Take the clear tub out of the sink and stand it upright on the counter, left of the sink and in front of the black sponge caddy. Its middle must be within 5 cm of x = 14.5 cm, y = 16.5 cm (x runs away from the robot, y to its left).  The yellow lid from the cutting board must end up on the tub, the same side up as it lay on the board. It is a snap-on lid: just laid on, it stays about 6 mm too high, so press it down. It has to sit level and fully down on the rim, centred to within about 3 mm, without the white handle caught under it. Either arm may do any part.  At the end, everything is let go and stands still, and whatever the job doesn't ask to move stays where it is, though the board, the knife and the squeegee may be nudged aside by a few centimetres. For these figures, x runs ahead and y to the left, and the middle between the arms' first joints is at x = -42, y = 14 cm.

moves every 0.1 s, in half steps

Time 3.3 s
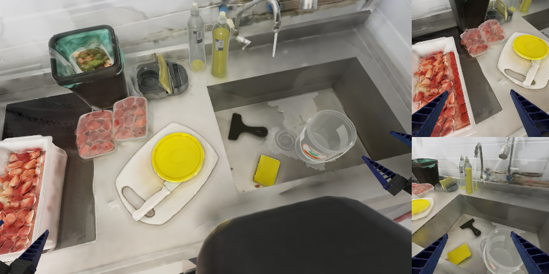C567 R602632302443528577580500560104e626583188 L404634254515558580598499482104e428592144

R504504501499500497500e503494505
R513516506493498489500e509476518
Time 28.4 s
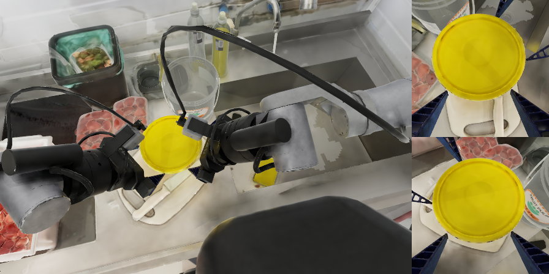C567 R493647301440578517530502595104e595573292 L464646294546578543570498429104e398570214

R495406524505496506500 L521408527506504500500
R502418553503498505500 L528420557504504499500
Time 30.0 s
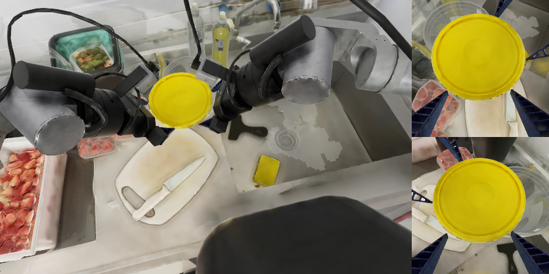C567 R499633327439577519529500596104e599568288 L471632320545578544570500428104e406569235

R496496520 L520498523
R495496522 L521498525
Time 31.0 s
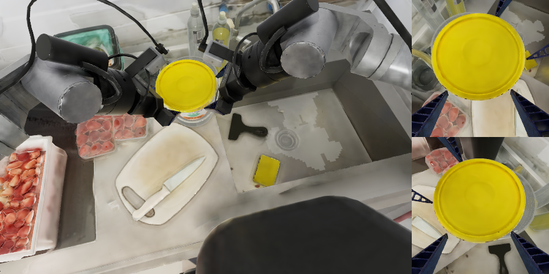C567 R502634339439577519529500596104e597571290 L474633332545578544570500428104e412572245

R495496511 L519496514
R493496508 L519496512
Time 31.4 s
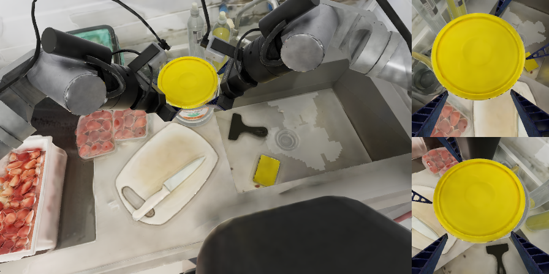C567 R503634342439577519530500596104e596572291 L475634335545578544570500428104e413572248

R492496504 L518496510
R492496504e494492500 L517496507
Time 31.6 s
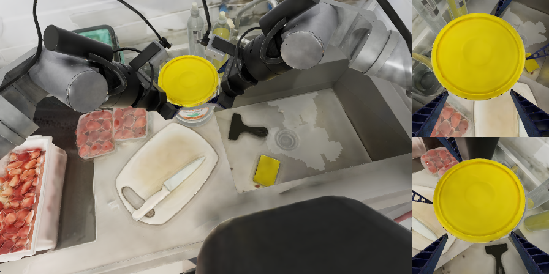C567 R503634343439577519529500596104e596572291 L475634336545578544570500428104e414573249

R491494501e494490500 L517496507
R491494503 L517496507
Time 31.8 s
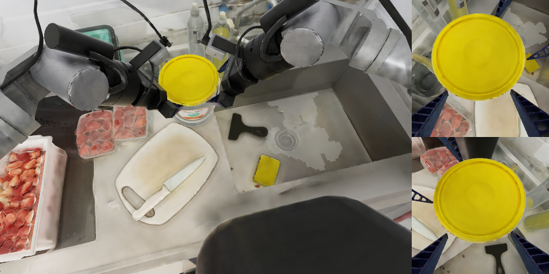C567 R504635343439577519529500596104e596571291 L475634337545578544570500428104e415573249

R491494503 L517496505
R491494501 L516496503
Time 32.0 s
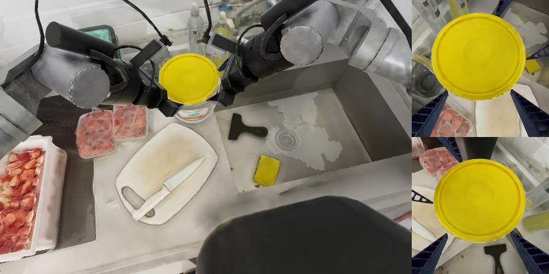C567 R504634345439577519529500596104e595572291 L475634338545578544570500428104e415573250

R492496500 L516496503
R492496500 L516496503
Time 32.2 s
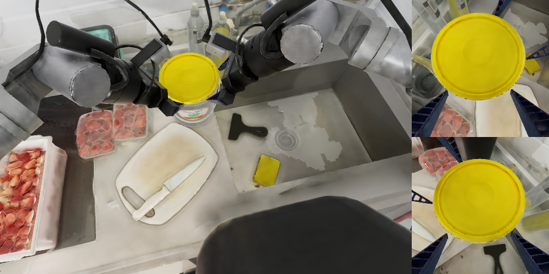C567 R504634345439577519529500596104e595572291 L476634338545578544570500428104e415573251

R492496500 L518496503
R492496500 L517496505
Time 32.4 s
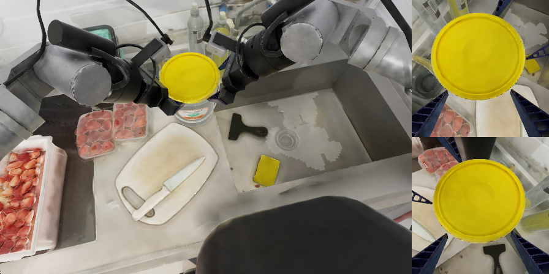C567 R504635346439577519530500596104e595572292 L476634339545578544570500428104e416573251

R492496500 L515494505
R490494499 L516494503
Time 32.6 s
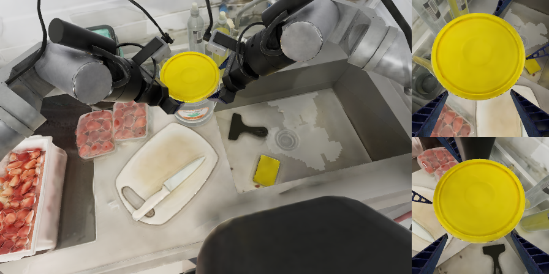C567 R504635347439577519530500596104e595572292 L476634340545578544570500428104e416574252

R490496499 L516496503
R492496500 L515496505
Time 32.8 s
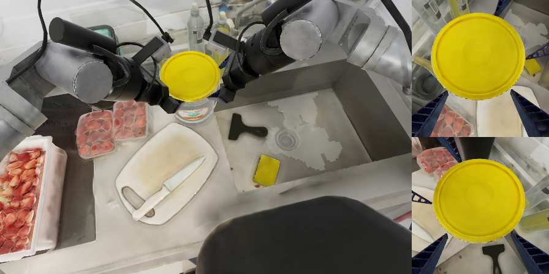C567 R504635347439577519530500596104e594572292 L476634340545578544570500428104e417574252

R492496498 L517496505
R490494497 L516496503
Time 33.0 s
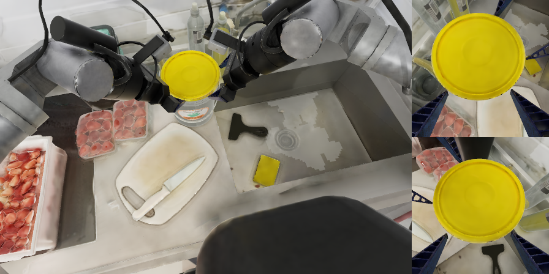C567 R505635348439577519530500596104e594573292 L476634341545578544570500428104e417574252

R489496495 L515494498
R490494493 L515494498
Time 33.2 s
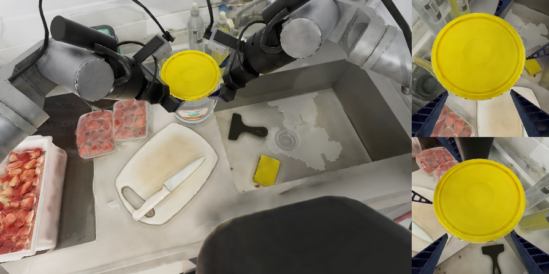C567 R505635348439577519530500596104e594573292 L476634341545578544570500428104e417574253

R490494493 L515494498
R490494493 L515494498
R490494493 L515494498
R490494493 L515494498
R490494493 L515494498
R490494493 L516494497
R490496493 L516496497
R490498491497498503500 L516498497500502500500
R490502491 L516500497
